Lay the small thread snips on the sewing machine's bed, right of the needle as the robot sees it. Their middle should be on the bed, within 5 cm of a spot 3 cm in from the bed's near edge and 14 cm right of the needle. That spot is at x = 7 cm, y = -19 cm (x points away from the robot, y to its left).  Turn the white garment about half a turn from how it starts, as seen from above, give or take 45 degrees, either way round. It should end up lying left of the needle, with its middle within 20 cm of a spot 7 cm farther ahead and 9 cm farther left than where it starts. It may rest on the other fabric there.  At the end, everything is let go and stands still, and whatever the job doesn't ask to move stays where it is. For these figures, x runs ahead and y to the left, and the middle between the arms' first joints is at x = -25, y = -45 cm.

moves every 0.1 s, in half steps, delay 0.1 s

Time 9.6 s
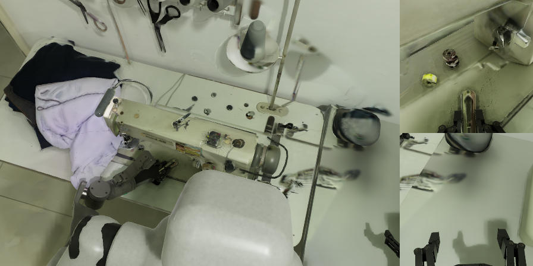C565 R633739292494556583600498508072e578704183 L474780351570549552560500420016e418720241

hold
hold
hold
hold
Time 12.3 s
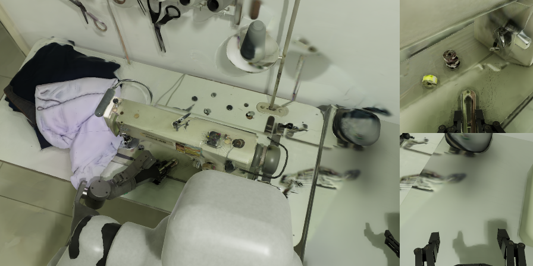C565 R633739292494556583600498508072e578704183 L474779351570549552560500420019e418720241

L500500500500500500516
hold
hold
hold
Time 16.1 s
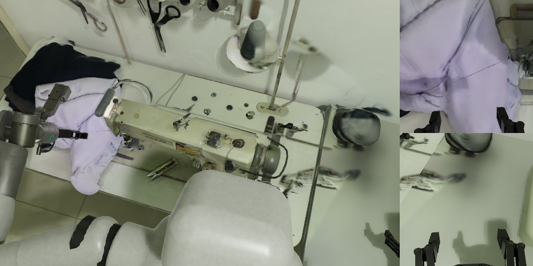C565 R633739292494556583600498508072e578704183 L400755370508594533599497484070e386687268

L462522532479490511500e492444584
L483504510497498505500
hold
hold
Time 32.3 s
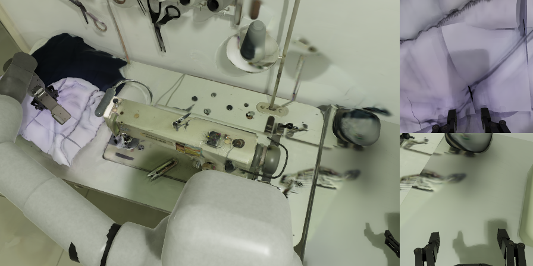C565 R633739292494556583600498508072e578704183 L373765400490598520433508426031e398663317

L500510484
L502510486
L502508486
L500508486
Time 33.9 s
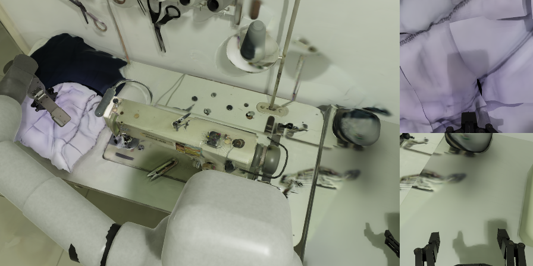C565 R633739292494556583600498508072e578704183 L373766398490598518432507427000e397662317

hold
hold
L500504500
L500506500
L500508502
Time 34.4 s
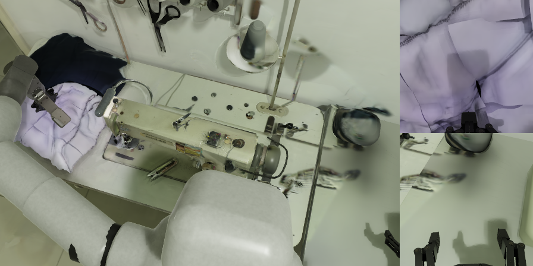C565 R633739292494556583600498508072e578704183 L373767397490598518432507427000e397662317

L500500500
L500500500
hold
hold
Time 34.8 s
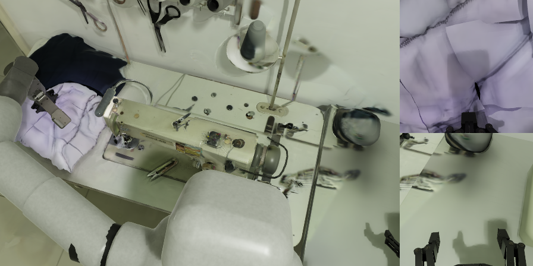C565 R633739292494556583600498508072e578704183 L373767397490598518432507427000e397662316

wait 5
L502482498500500500514
L505464493500500500512
L513468478495500495521
L521482465491500491514
L524498456495498495518
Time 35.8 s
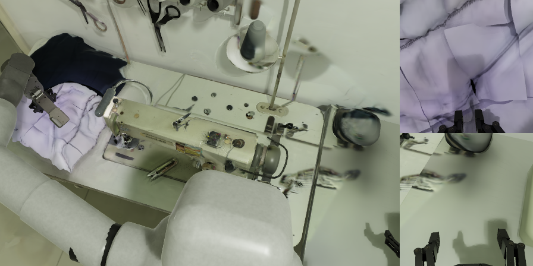C565 R633739292494556583600498508072e578704183 L374762392492599514432504427022e394661311

L526508454500500498512
L520516471501500496507
L511516494
L502510500
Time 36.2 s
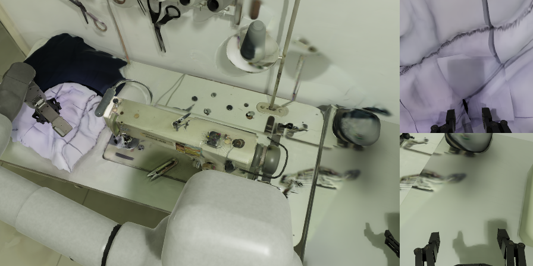C565 R633739292494556583600498508072e578704183 L378765387493599514432506426034e390663305

L500504498
hold
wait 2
L500504500
hold
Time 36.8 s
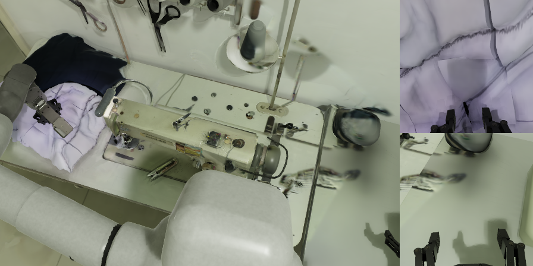C565 R633739292494556583600498508072e578704183 L378765387493599514433506426034e390662306

hold
hold
L498512502
L498516502
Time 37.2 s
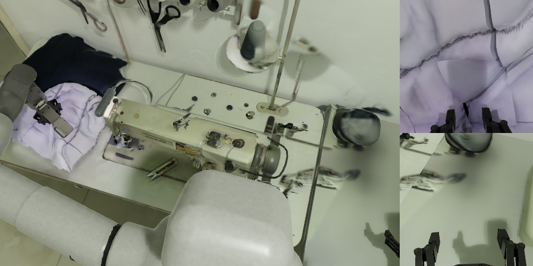C565 R633739292494556583600498508072e578704183 L378766387494599514433506426034e391662307

L497510496
L500504498
L500504500
L500508500
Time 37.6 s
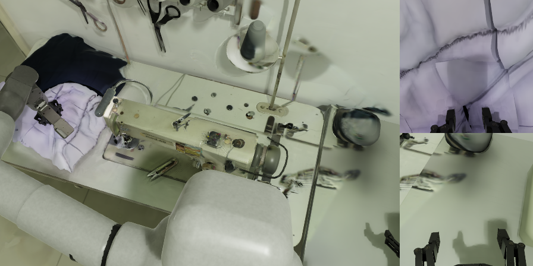C565 R633739292494556583600498508072e578704183 L377768387493599514432506426034e391662308

L500506500
L500504498
hold
hold
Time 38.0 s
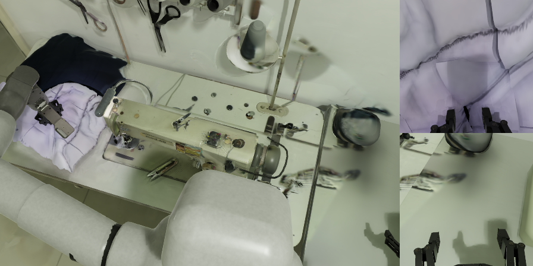C565 R633739292494556583600498508072e578704183 L377768387493599514432506426034e392662309

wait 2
L500502498500500500466
L500504498500500500466
L500502498500500500479
L500502498498500500489
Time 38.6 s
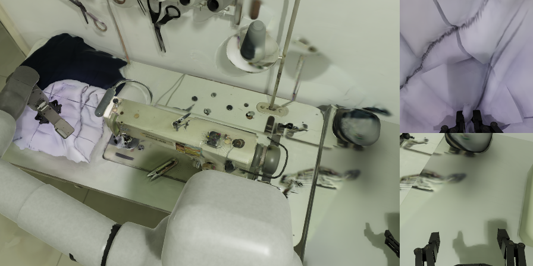C565 R633739292494556583600498508072e578704183 L377769387493599514433506426010e392662309

L500500500500500500491
L500500500500502500491
L500500500500500500491
hold
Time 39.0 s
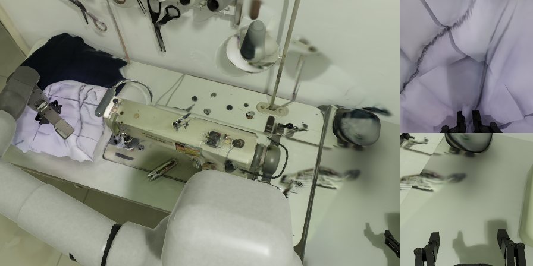C565 R633739292494556583600498508072e578704183 L377769387493599514432505427010e392662309

L500502500
L500506502
L498508502
L500500500
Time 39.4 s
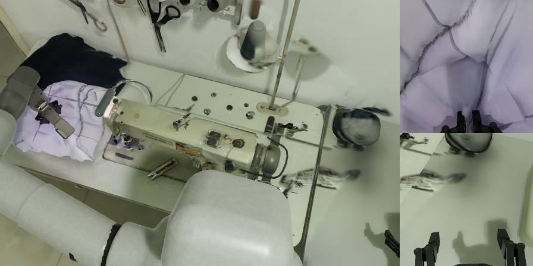C565 R633739292494556583600498508072e578704183 L377769388493599514433506426010e392662309

L500500500
hold
hold
hold
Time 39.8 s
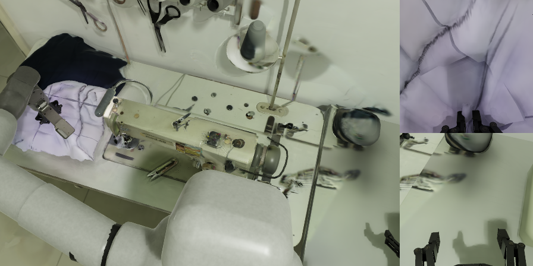C565 R633739292494556583600498508072e578704183 L377769388493599514433505426010e392662308

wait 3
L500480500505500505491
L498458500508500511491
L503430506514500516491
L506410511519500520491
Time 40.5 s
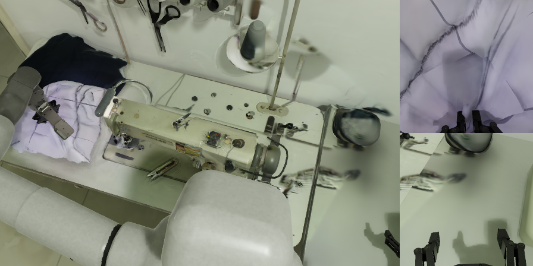C565 R633739292494556583600498508072e578704183 L375762386482597517432500427010e389665301

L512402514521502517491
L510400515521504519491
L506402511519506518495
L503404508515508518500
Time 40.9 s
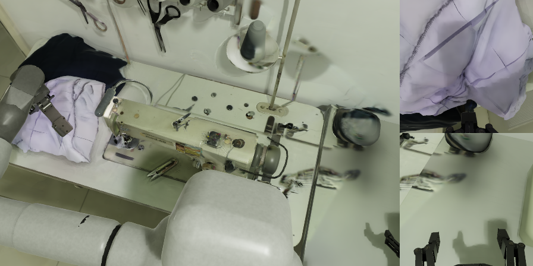C565 R633739292494556583600498508072e578704183 L375743387468590529430498428000e385673290

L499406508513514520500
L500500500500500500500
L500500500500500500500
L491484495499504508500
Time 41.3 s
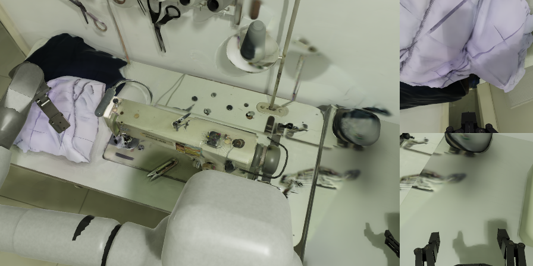C565 R633739292494556583600498508072e578704183 L374735388463587532428495431000e384676286

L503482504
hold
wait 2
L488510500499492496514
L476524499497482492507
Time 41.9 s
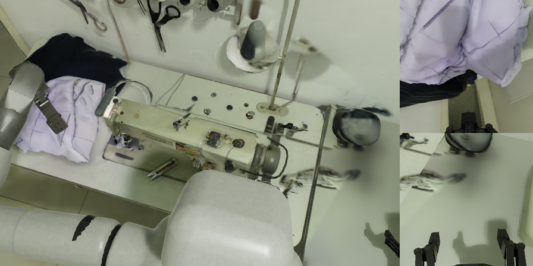C565 R633739292494556583600498508072e578704183 L374734388463587533429496430002e385675287

L459538498494472489510
L449548497494466487505
L443554494492462487513
L441552494492462487510
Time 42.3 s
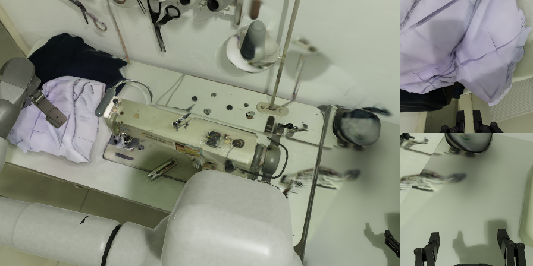C565 R633739292494556583600498508072e578704183 L366744388468592522447501415015e386670294

L439550494492464487514
L436552493490464487510
L442542492491470493510
L450532491492478499506
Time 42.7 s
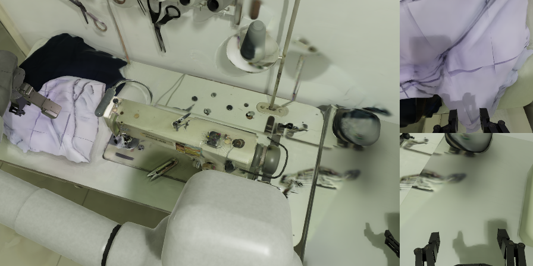C565 R633739292494556583600498508072e578704183 L356753388475596510470502405030e390662306

L473518492496488499500
L485506494
hold
hold
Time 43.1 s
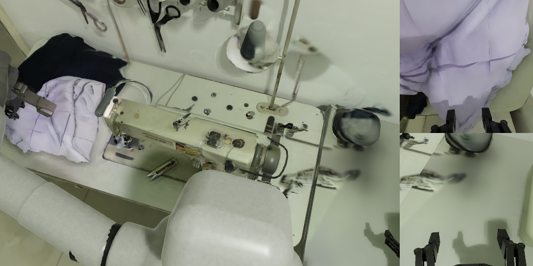C565 R633739292494556583600498508072e578704183 L353756387475597507475501403033e393661311

hold
L500508502
L500518502
L498522500
L496522499
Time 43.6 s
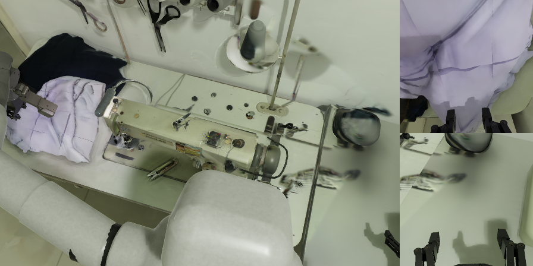C565 R633739292494556583600498508072e578704183 L353758387475597508475502403033e394661312

L496522499
L496520499496500503500
L496518499
L496518499
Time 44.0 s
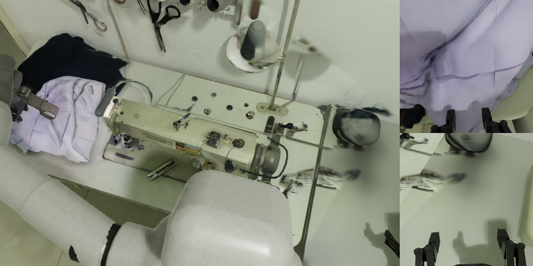C565 R633739292494556583600498508072e578704183 L353762388475597507475500403033e396663315

L496518499
L498516500
L498514500
L498512498
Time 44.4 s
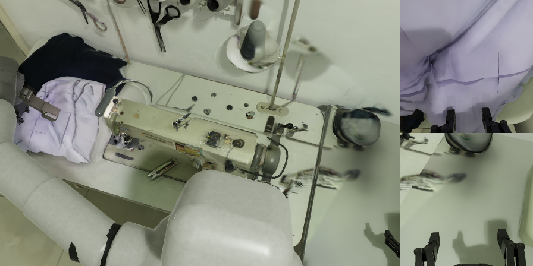C565 R633739292494556583600498508072e578704183 L352765388475596507475500403033e398664318

L498512498e510496513
L500510498e510496513
L499508496
L499508496
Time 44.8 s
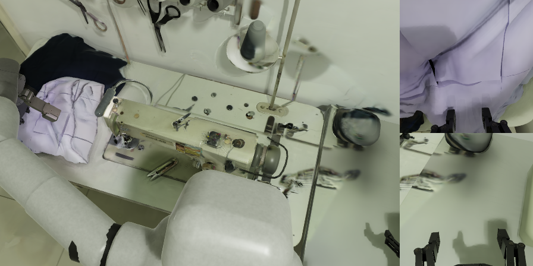C565 R633739292494556583600498508072e578704183 L352767388474596507475500403033e399664319

L499510496
L501510496
L501510494
L501510494
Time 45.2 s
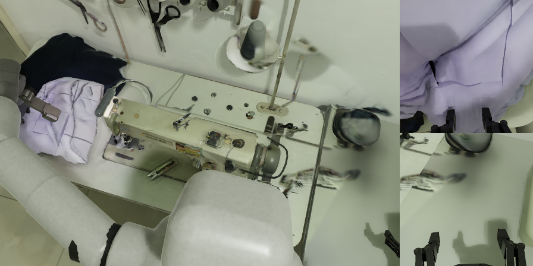C565 R633739292494556583600498508072e578704183 L352768388474596507475501403033e400664320

L501510494
L501506494e507498507
L501506494e505496507
L501504494
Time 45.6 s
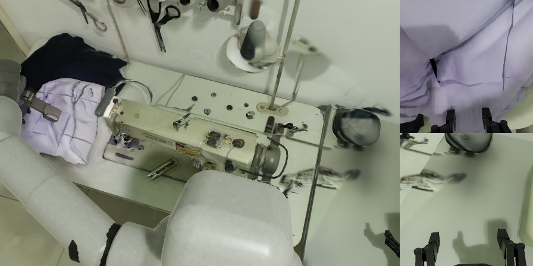C565 R633739292494556583600498508072e578704183 L352768389474596507476501403033e400664321

L501502494
L501502494
L501504494
L501504494
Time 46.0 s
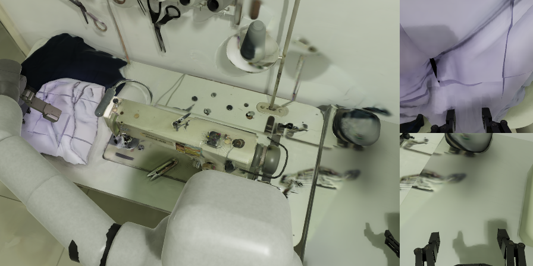C565 R633739292494556583600498508072e578704183 L352768389474596507475500403033e400664321

L501504494
L501504494
L501504494
L501504494
L501506494
L501506494
L501506494
L501504494498502500466
L501504494498502500466
L501506494498500498474
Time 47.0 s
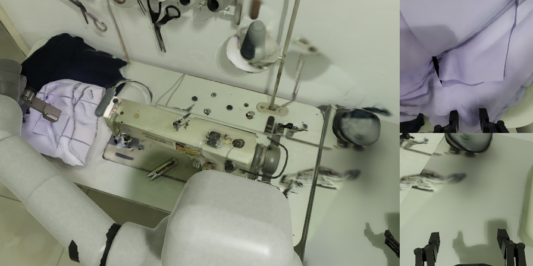C565 R633739292494556583600498508072e578704183 L352768388474596507475500403024e400664321

L501506494498500498476
L501506494498502500479
L503504495498502500484
L503504495498500500488
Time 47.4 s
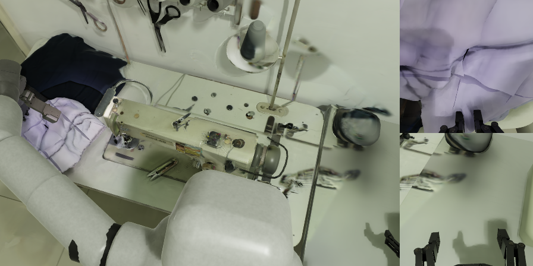C565 R633739292494556583600498508072e578704183 L352768388474596507475500403012e400664321

L504502497500500500488
L502502498500500500488
hold
hold
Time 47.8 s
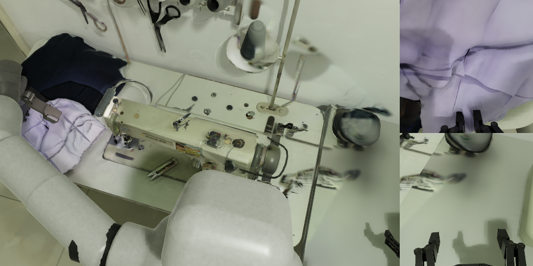C565 R633739292494556583600498508072e578704183 L352768388474596507475500403012e400664321

hold
L500502498
L500500500
hold
hold
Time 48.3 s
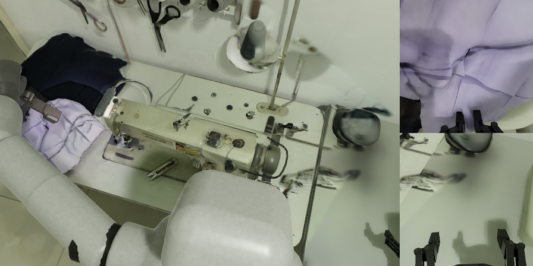C565 R633739292494556583600498508072e578704183 L352769388474596507475500403012e400664321

hold
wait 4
L502488500501500504490
L502478500501500506490
L504462501505500509490
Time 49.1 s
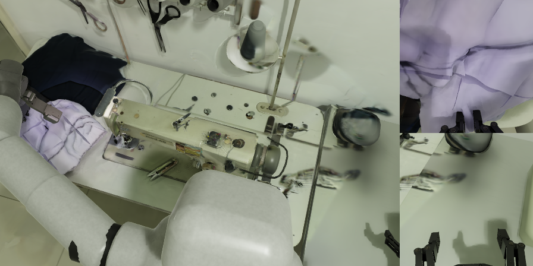C565 R633739292494556583600498508072e578704183 L352767387472596506475499403010e399662319

L503448504506500513490
L509444507507500509490
L510444511508500511490
L510444515508504511490
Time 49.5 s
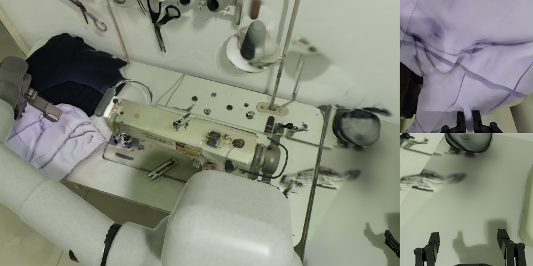C565 R633739292494556583600498508072e578704183 L352757386462592508475498403010e395658312

L513442522508510511490e476500461
L513454533509520509490e484504472
L519466546509526505490
L511476539505524503490
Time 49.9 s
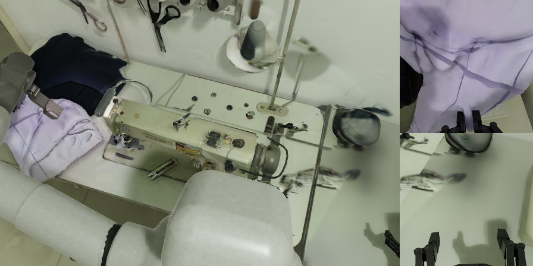C565 R633739292494556583600498508072e578704183 L355749392458589517462500408010e392657307

L509480535505522503490
L506482531503520504490
L508486531502520502491
L506488531503522504490
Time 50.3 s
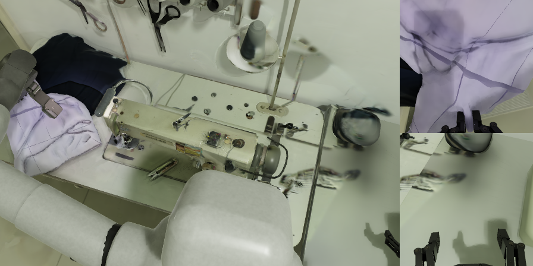C565 R633739292494556583600498508072e578704183 L358746398461589525447500415010e392655308

L504492526502518502490
L506492527502518502490
L504492530502522502491
L506492525500520502491
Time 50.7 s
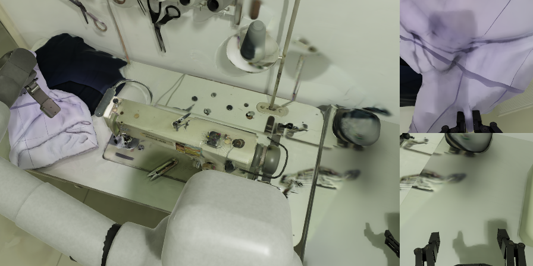C565 R633739292494556583600498508072e578704183 L360746403465588531434501425010e393655309

L504492526500518502491
L504492530502520502491e503506508
L502492528502518502490e503508506
L505496523502516500491
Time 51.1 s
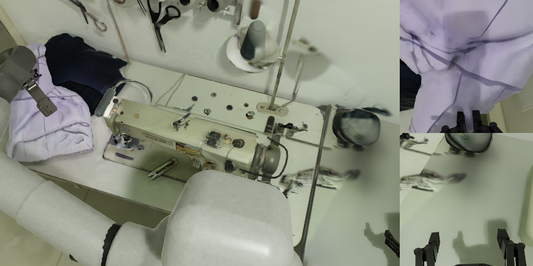C565 R633739292494556583600498508072e578704183 L362746408470588536424501435010e394654311

L503496522500514502491
L503494522502512502491
L501494520502512502491
L500496516500510502491
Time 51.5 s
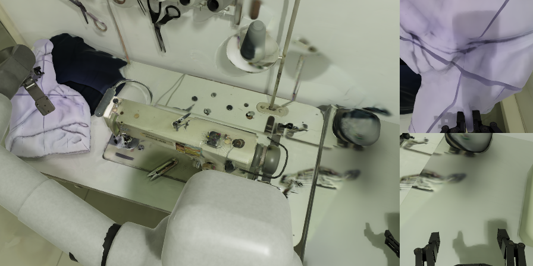C565 R633739292494556583600498508072e578704183 L364746412474588539418501443010e396655313

L500494516500508502491
L502494518502508502491e501508504
L500494516502508502491e500510502
L502496514502506500491
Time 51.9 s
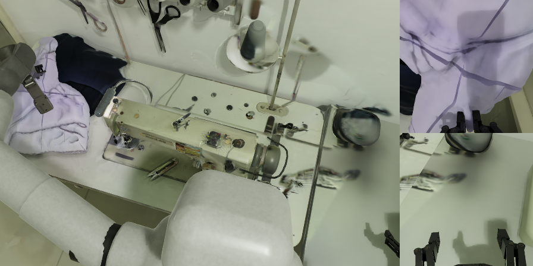C565 R633739292494556583600498508072e578704183 L365746414476588540414501449010e397655315

L498496512502506502491
L500494514502508502491
L500494512502506502491
L497494510
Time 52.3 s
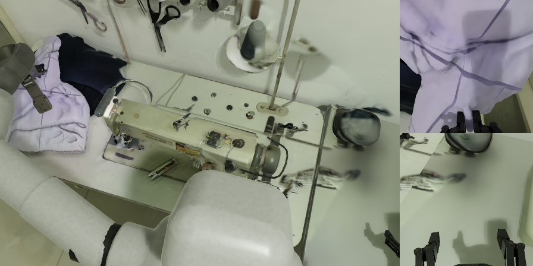C565 R633739292494556583600498508072e578704183 L365746416478588542412501453010e397656316

L499494510502504502491
L499494510
L497494510500504502491
L499494510500506500491e500510502
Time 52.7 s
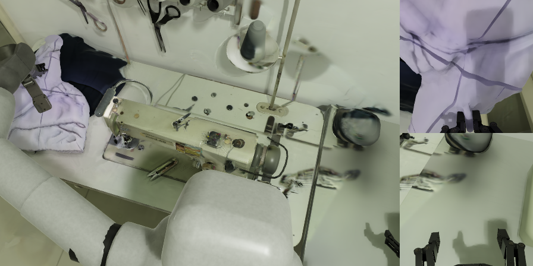C565 R633739292494556583600498508072e578704183 L366747417479588542411501455010e398656316

L497494510e498512498
L499496510504502499491
L499496510502504502491
L499496510502504502491
